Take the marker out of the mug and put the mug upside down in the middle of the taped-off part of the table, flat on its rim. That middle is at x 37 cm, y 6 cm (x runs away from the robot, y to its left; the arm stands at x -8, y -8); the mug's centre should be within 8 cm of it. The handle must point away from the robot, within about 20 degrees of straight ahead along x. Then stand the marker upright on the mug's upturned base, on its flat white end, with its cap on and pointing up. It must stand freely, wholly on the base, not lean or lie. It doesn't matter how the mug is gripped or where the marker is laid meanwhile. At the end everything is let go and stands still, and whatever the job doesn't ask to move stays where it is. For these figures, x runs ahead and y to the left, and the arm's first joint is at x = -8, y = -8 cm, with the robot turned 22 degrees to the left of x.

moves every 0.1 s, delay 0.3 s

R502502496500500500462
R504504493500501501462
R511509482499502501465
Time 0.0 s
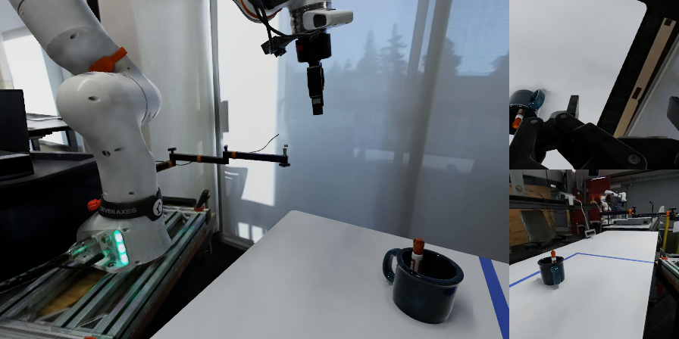C517 R538518414517598508524488596088e410430392

R517513472499504502474
R527520457498505503484
R535525447497506503493
R541530440497506504500
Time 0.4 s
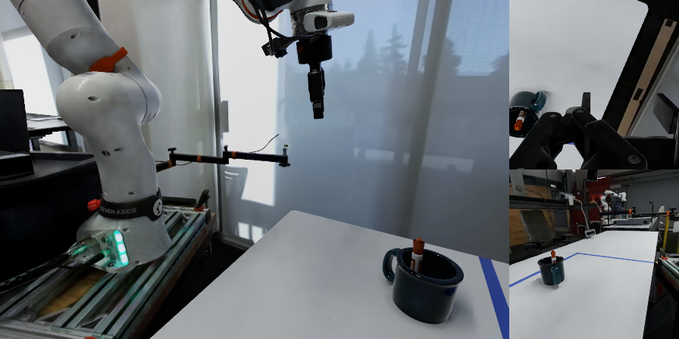C517 R539520412516598508526488596057e412430392

R545532437498506505500
R547534436498506505500
R548535436498506505500
R548536437498506505500
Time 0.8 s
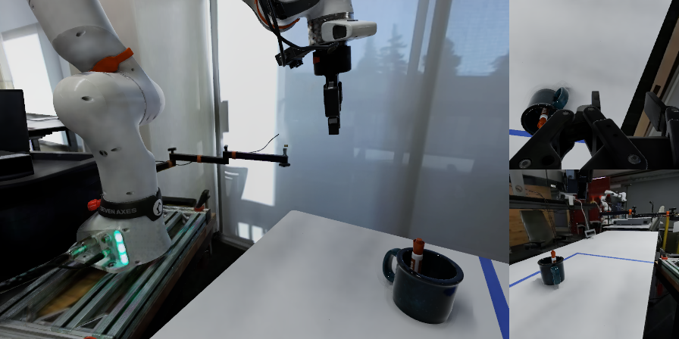C517 R547528396513599504534492594050e424428391

R548537437498506505500
R547537439498505504500
R546537440498505504500
R541534448498504503500
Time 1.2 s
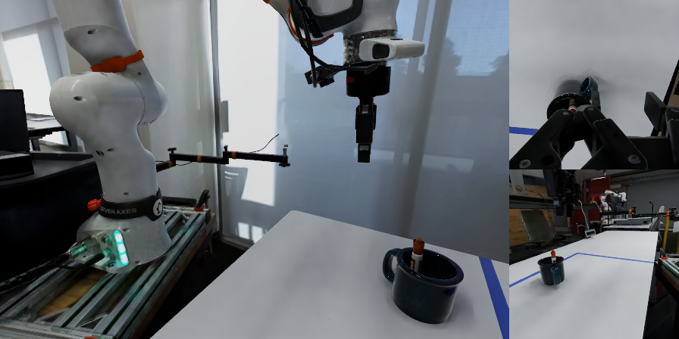C517 R557539377507600502541495591050e442428387

R536530455498503503500
R528521468
R522514476
R516505485
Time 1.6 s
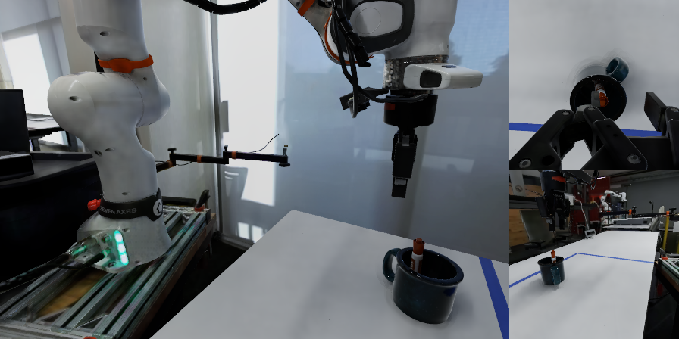C517 R567550362503600500547498588050e458432381

R511500490
R508497492
R505496493
R505497493
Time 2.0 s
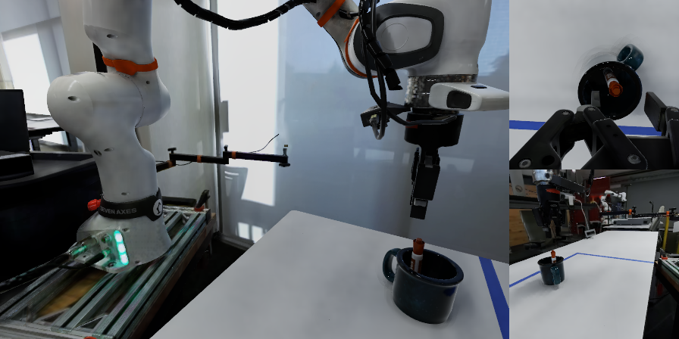C517 R571554358501600500548499588050e465434378

R504497493
R503498494
R502499495
R501500497
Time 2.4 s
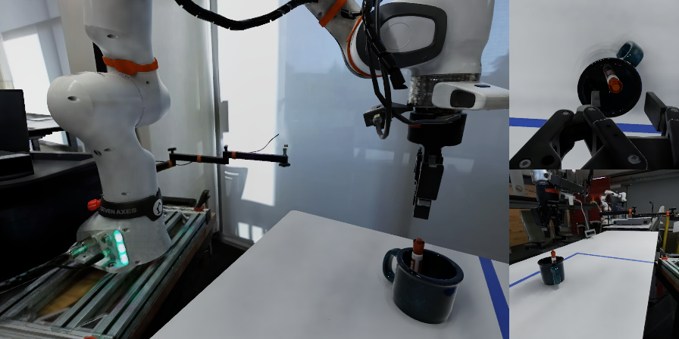C517 R572554357502600500548499588050e466435378

hold
hold
hold
hold
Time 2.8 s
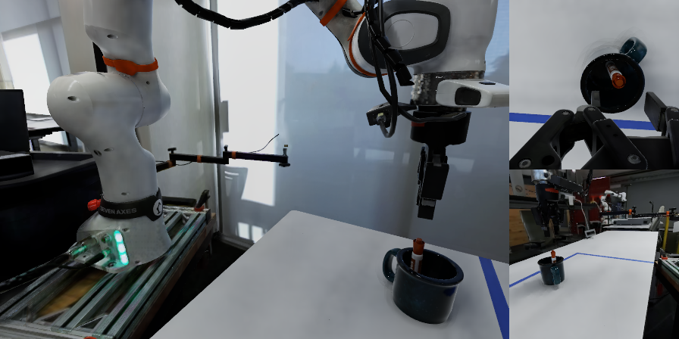C517 R573553356502600499547500588050e466435378

hold
R501504501
R501508501499500499500
R502519502498501497500
R502529503498501496500
R500542504498501496500
R500551505498502496500
R500551504498502497500
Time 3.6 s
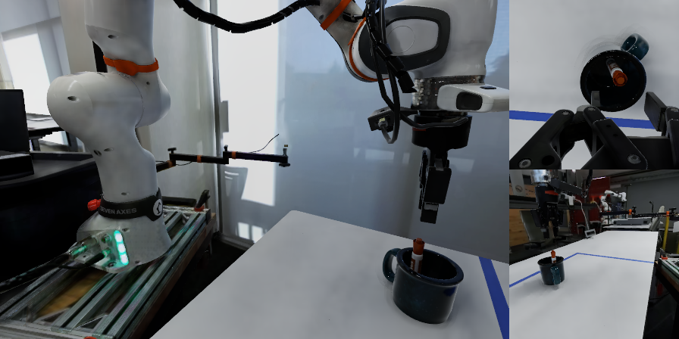C517 R574556355504600498546500589050e467436378

R500547504499502498500
R500534503
R500523502
R500511501499503500500
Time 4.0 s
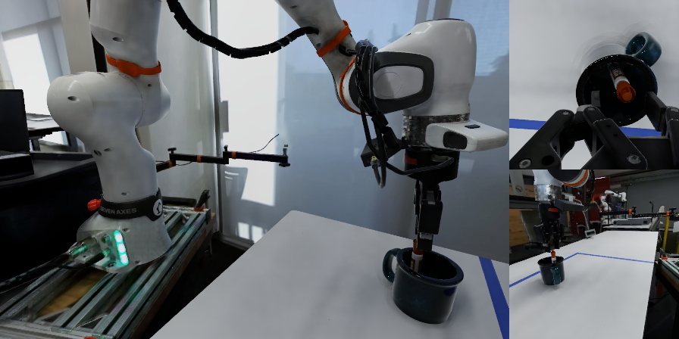C517 R575572356508600496545500589050e473439376

R500503502499503500500
R500499502
R500498502
R500498502
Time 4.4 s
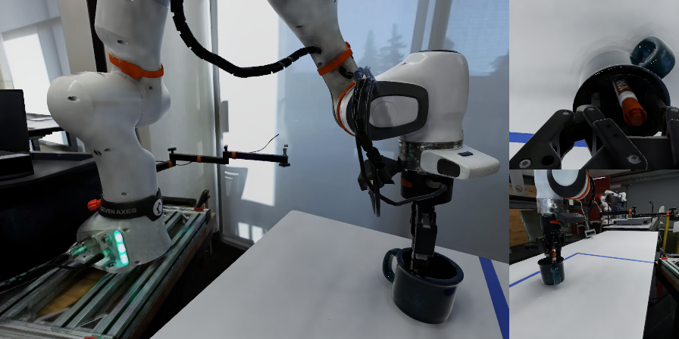C517 R575578356508600496545500589050e477442375

R499499502
R499499502
R499499502
hold
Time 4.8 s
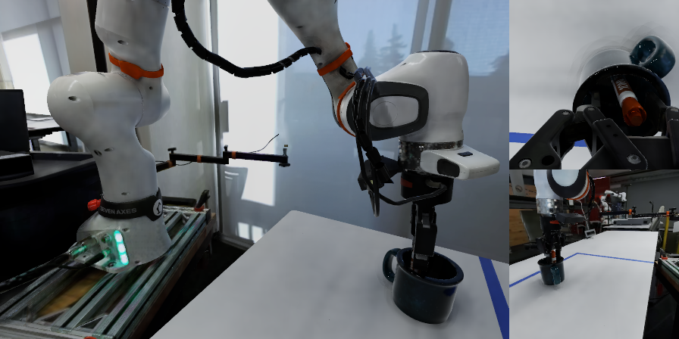C517 R575578356508600496546500589050e478442375

hold
hold
hold
hold
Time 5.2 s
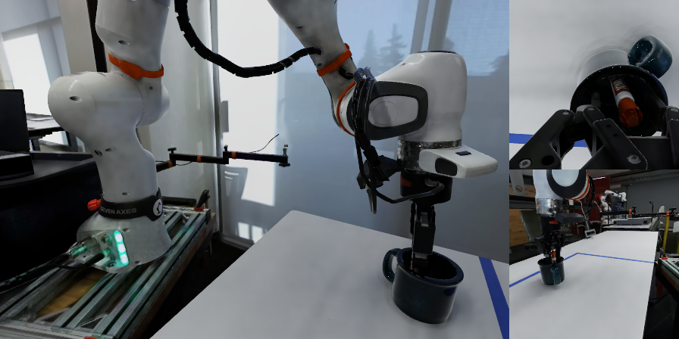C517 R575578356508600496548500588050e478442375

hold
hold
hold
hold
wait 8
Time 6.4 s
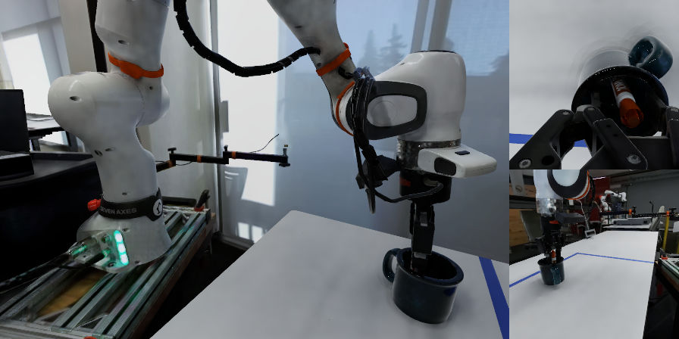C517 R575578356508600495548500588050e477442376

R501500500500500500460
R501500500500500500460
R501500500500500500460
R501500500500500500462
R501500500500500500471
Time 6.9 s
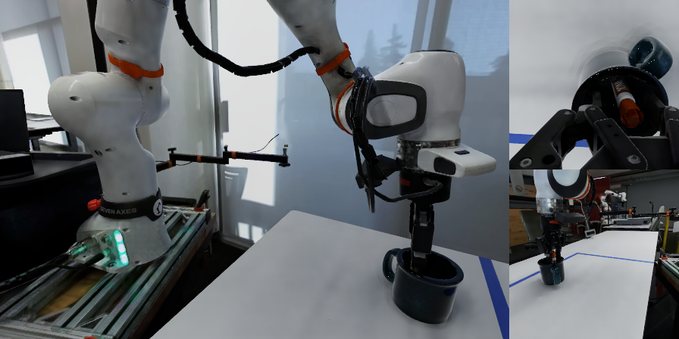C517 R575577356508600495548500588038e477442376

R501500500500500500481
R500500500500500500482
R500500500500500500482
R500500500500500500482
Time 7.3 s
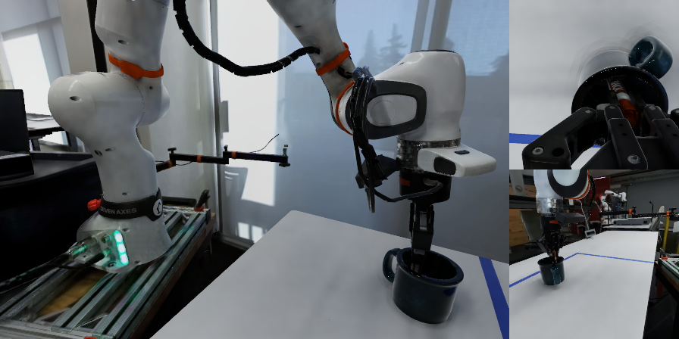C517 R575577356508600495548500588018e477442376

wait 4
R500495500
R500490500
R500474500
R499460500
R497447501
R497438502
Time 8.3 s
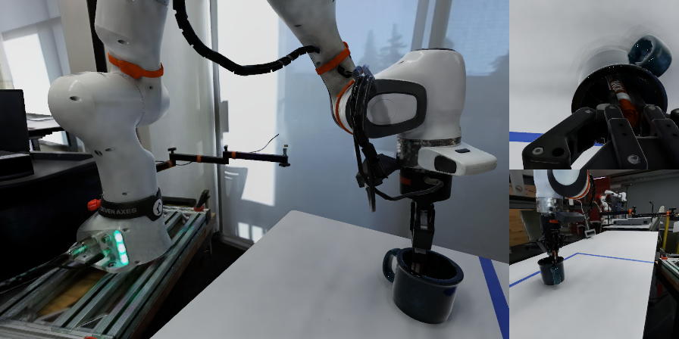C517 R575576356509599495548500588018e475440376

R487444511501502502490
R477453520502505502490
R459469536503510502490
R444481548503515501490
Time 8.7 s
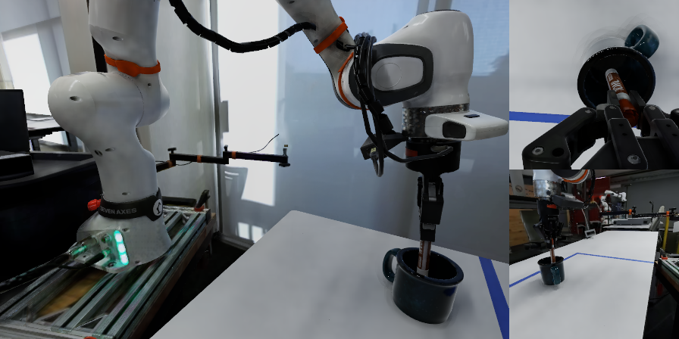C517 R576560355510599493548501588018e468436378

R432492556503518501490
R426497559502519501490
R426505557502519500490
R428511553501519500490
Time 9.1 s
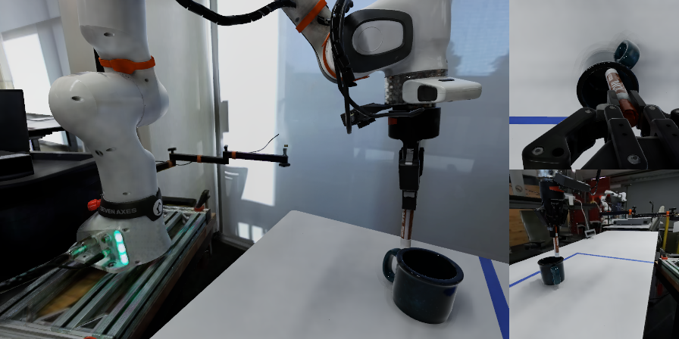C517 R565553365508599493558501582018e455431383

R442526541501515499490
R456538530501512498490
R474550517501508498490
R486558509501505499490
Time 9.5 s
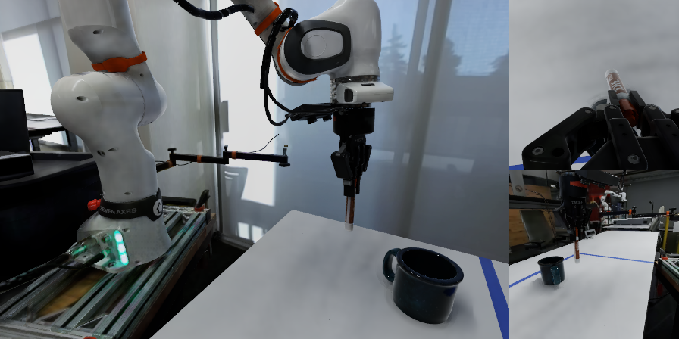C517 R545556382505600492571502570018e443428387

R496553504501503500490
R502548502
R506536501
R507526501
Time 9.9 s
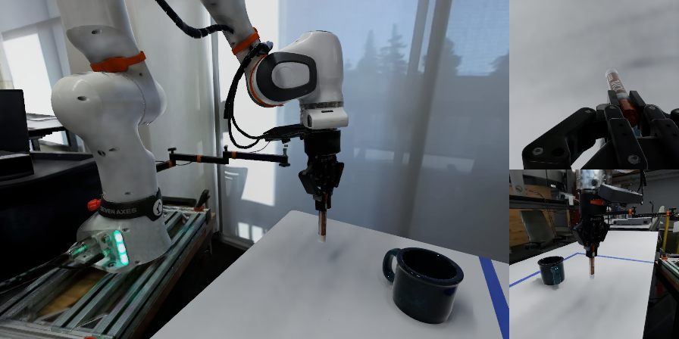C517 R536570386507599492575500566018e444428388

R507515501
R508508500
R509504500
R509503499
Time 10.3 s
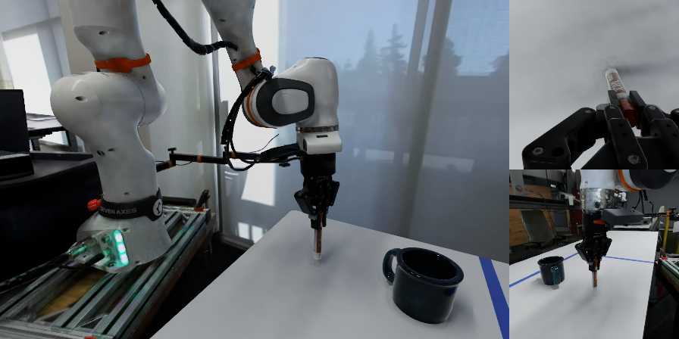C517 R536578386506600493575500566018e452429387

R508503499
R506504500
R504504500
R502503501
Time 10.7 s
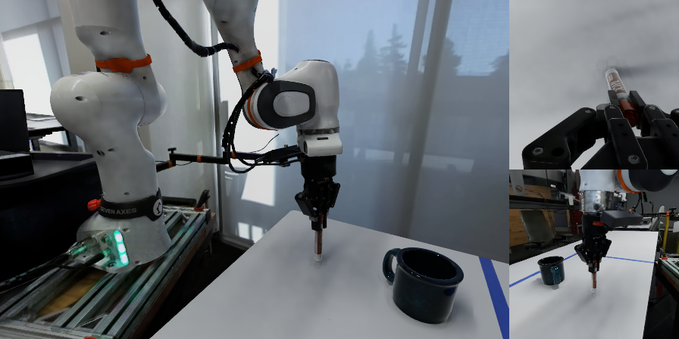C517 R537578386507599493576500565018e454430386

hold
hold
hold
hold
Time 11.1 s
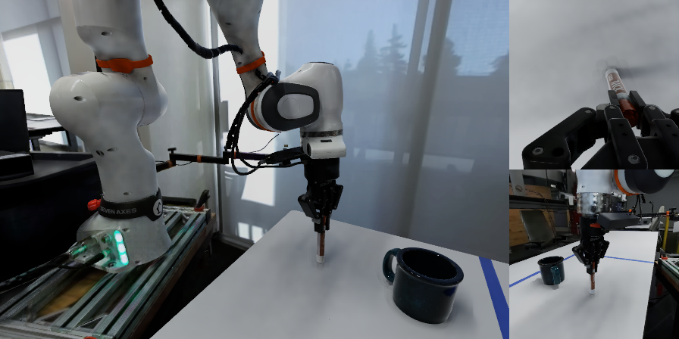C517 R538580386506600493576500565018e455430386

hold
hold
hold
hold
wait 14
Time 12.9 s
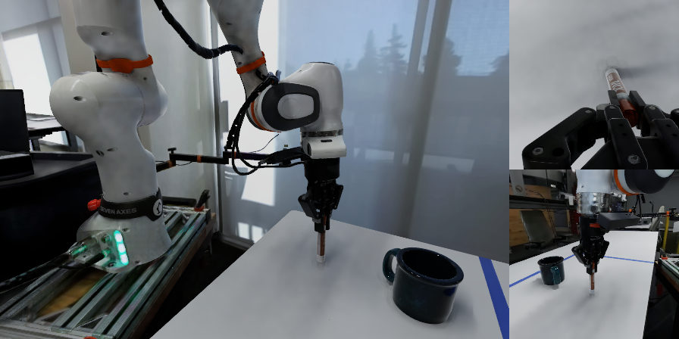C517 R538579386506600493576500565018e455430386

R501503500
R501505500
R501508500
R501510500
R501510500
R502509500
R503508499501501501532
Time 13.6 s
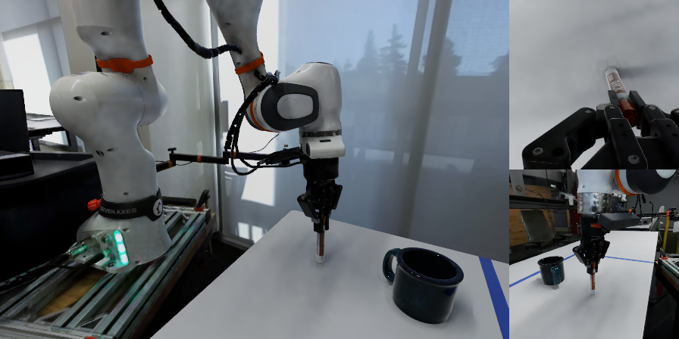C517 R537580386507599492576500565018e455430386

R503508499501501501532
R503507499501500501532
R503507499501500501523
R504507499501500501514
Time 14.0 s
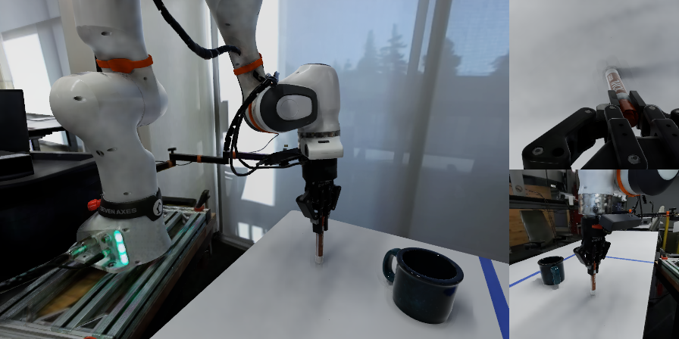C517 R537580387507599492576500565027e455430386

R504505499501500500506
R504503499
R503501500
hold
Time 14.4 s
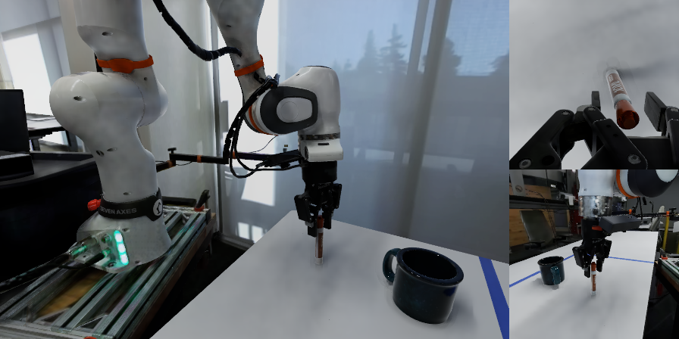C517 R537582386506600493576500565050e457431385

hold
hold
hold
hold
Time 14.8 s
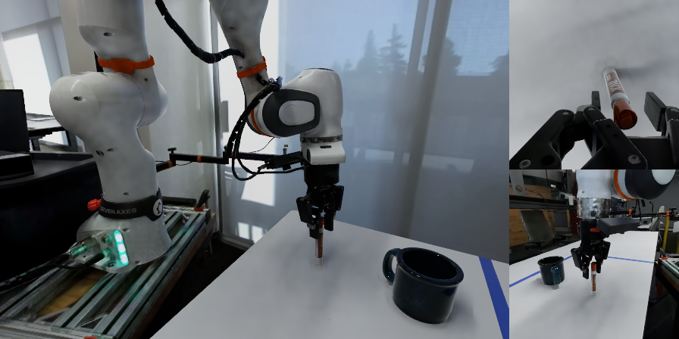C517 R538582386506600493576499565050e458431385

R499494500499500500500
R499490500498501499500
R499477499496503498500
R499465499494505496500
R499456499493507496500
R499452499492508495500
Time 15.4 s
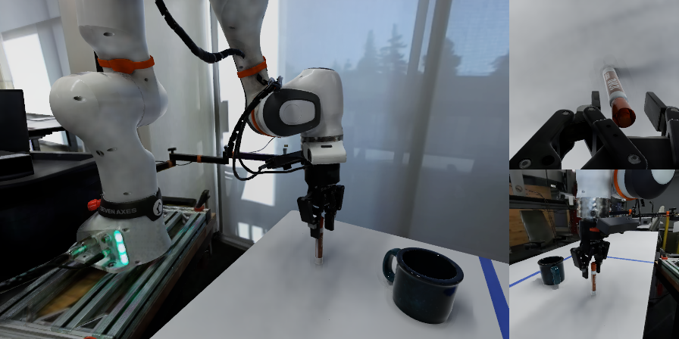C517 R539581386507599493576499565050e456431385

R508461495491508495500
R517472491490509495500
R533488485489510495500
R546500481488512494500
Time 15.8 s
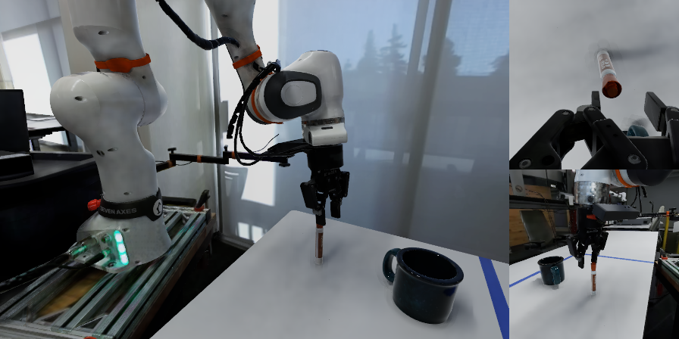C517 R542571385512598487579498561050e450429387

R556512478488513494500
R561522477488514494500
R556528480490513496500
R549530482491512496500
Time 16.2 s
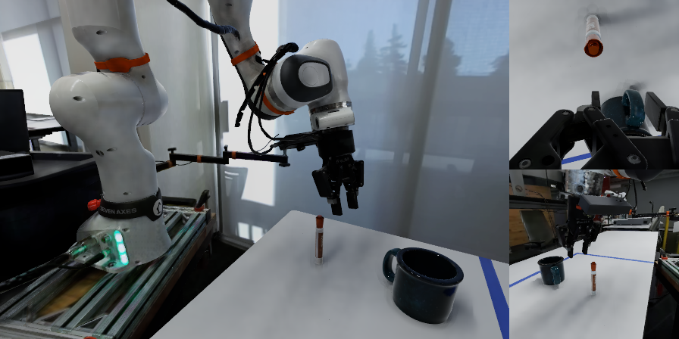C517 R552566380518595474584499555050e453430386

R536525486493509497500
R526519491494507498500
R516511496496505498500
R509504499497504499500
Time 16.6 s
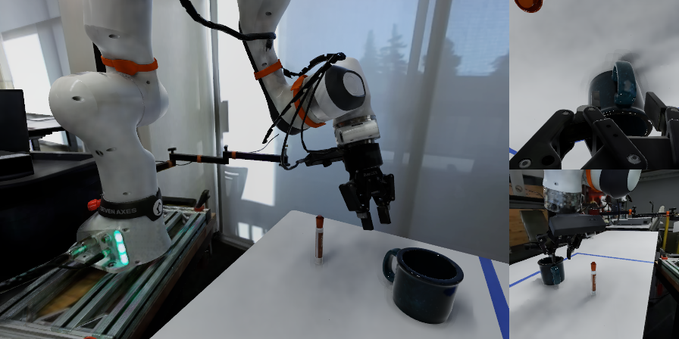C517 R565572374519591464588500547050e466435383

R505500500497503499500
R502498500497503499500
R501498501498503499500
R501498501498502499500
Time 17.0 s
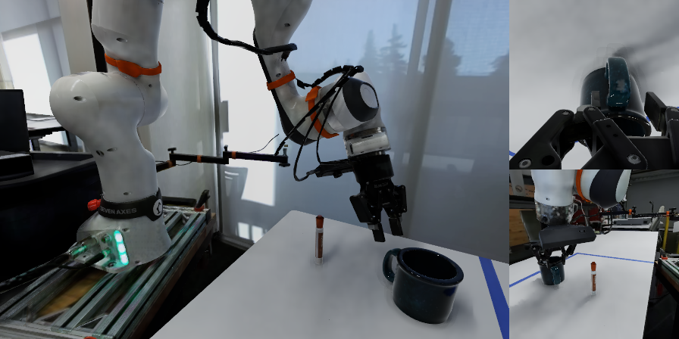C517 R570577372519590462590500544050e473439382

hold
hold
hold
hold
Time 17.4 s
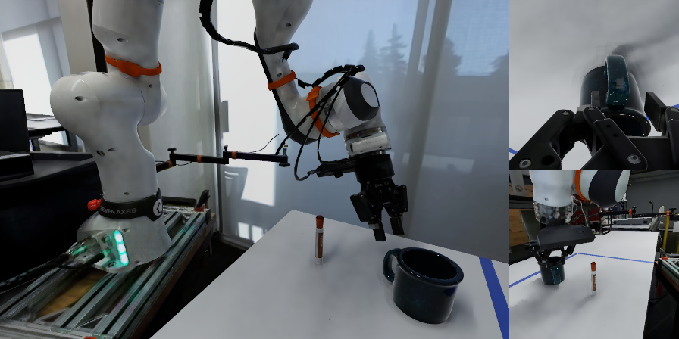C517 R570576373519590460590500543050e474439382

hold
hold
hold
hold
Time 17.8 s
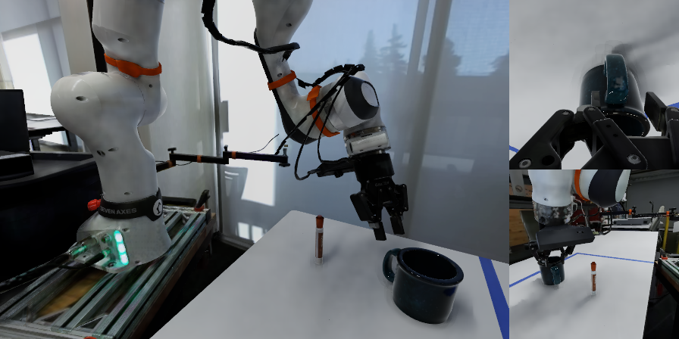C517 R570576372519589459590500543050e474439382

R501504498
R501508496
R504518491500501500500
R506527488
R509535486
R511540486
R511534491
R510527495
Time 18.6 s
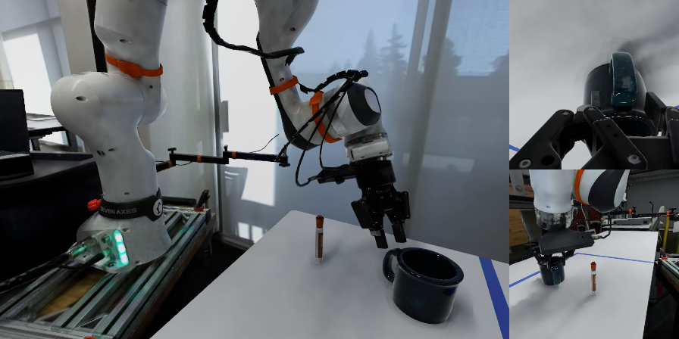C517 R570580369518589457591501542050e477441381

R508516500
R506507502
R505502502
R504500503
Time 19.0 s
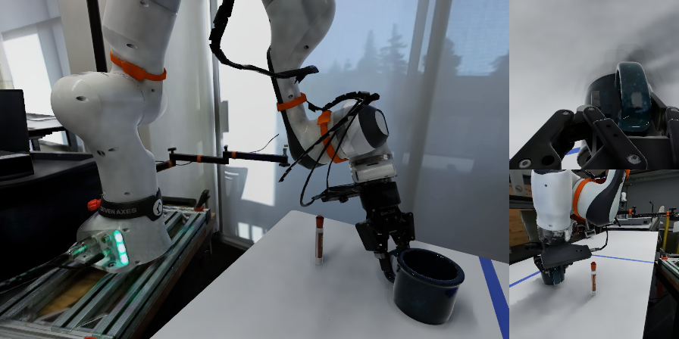C517 R572590365517589457591502541050e484446380

R503500503
R502500503
R501501502
hold
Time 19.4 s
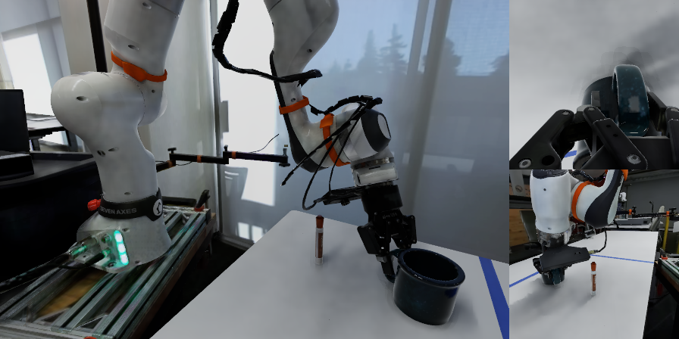C517 R573591365518589457591501541050e485447379

hold
hold
hold
hold
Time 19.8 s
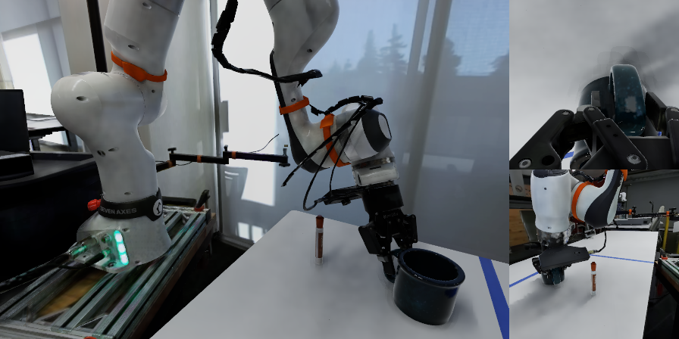C517 R573591365519589459591500542050e485447379

hold
R499500500500501500460
R499500500500501500460
R499500500500501500460
R499500500500500500462
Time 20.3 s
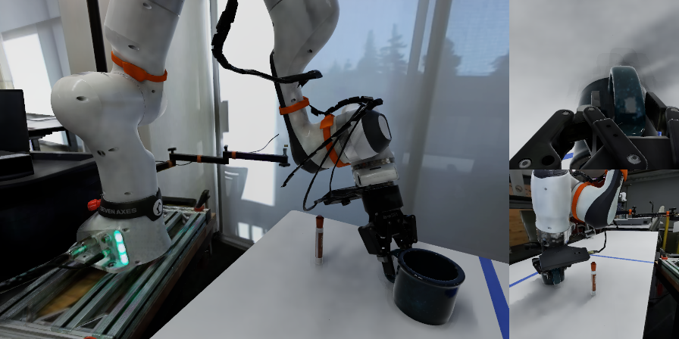C517 R573591365519589459591500542047e485447379

R499499499500500501472
R499499499500500501475
R499499499500500501475
R499499499500500501475
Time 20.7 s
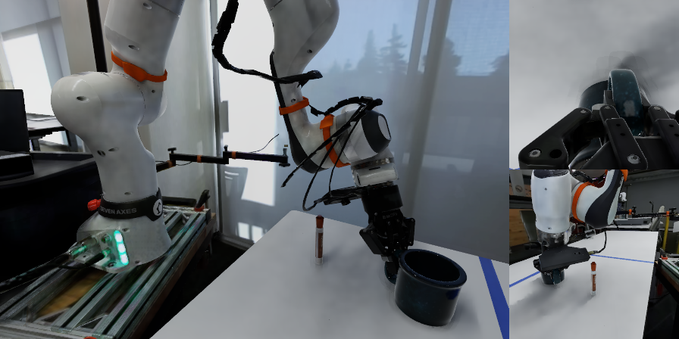C517 R573591366519589459591500541025e485447379

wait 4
R499495499
R499491499
R500480499501501500490
R500469499
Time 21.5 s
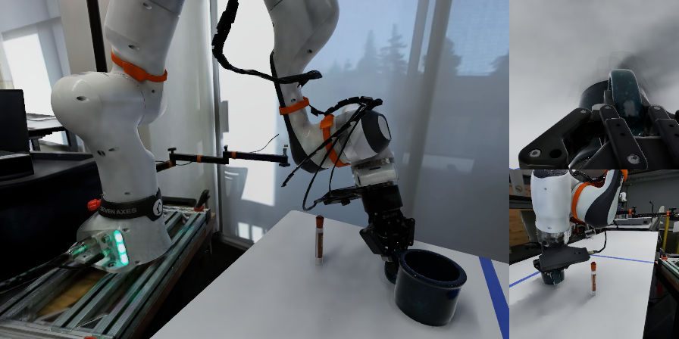C517 R573591366519589459591500542025e485447379

R501458498506501502490
R501449498511502504490
R501446496517502507490
R501448494521503508490
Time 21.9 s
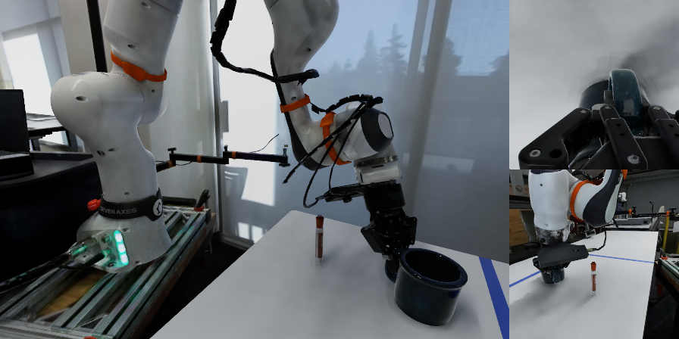C517 R573588366516591462592500540025e483445378

R502454494524503509490
R505460495527503509490
R507465497529503509490
R510468498531504509490
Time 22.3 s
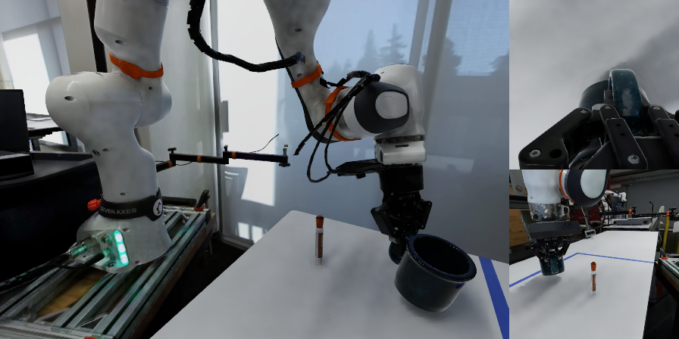C517 R573578365507598480593501536025e477442375

R513472499532504509490
R517476499534504509490
R519482499535505508490
R521486498536505508490
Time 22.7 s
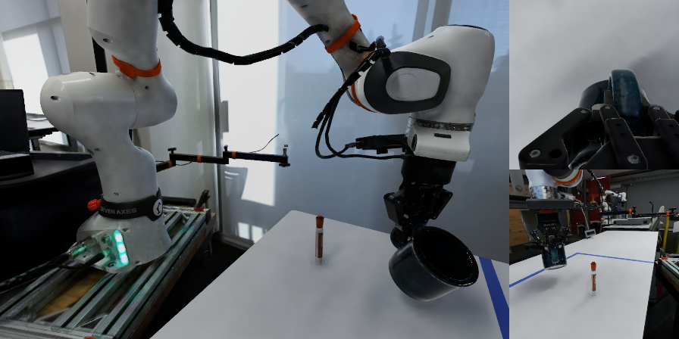C517 R572568363494599515595501530025e475442367

R521490497537506508490
R521492496537506508490
R521495496536506507490
R520498496534506506490
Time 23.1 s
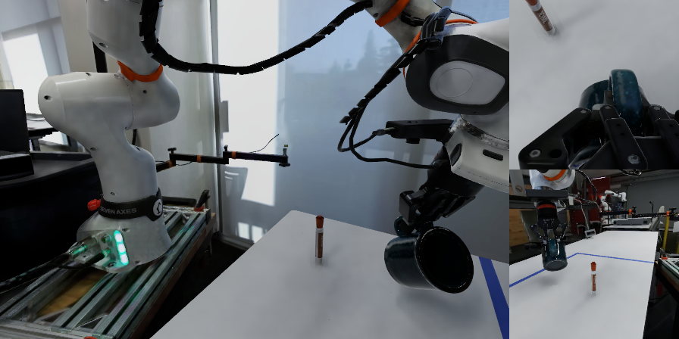C517 R573565362487589544597501526025e478448358

R519500496529505505490
R517500497525504504490
R515499498519503503490
R512497499513502503490
